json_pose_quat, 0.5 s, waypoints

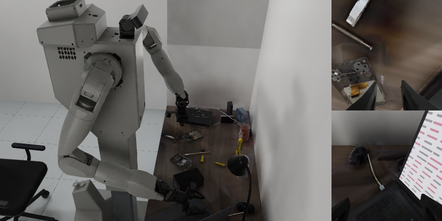R 452 -246 115, 94 -1 -35, -1 -100 0, 89. L 312 445 76, 0 0 -100, -29 96 0, 30. Base. Camera 376 -1240 1334, -8 82 -56, 100 10 0
{"right": {"position": [0.452, -0.246, 0.115], "rotation": [0.002, 0.821, -0.004, 0.570], "gripper": 0.089}, "left": {"position": [0.312, 0.445, 0.076], "rotation": [0.002, -0.147, 0.989, -0.001], "gripper": 0.030}, "base": [0.000, 0.000, 0.000]}

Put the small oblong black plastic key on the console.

{"left": {"position": [0.203, 0.314, 0.062], "rotation": [-0.001, -0.332, 0.943, 0.004], "gripper": 0.029}}
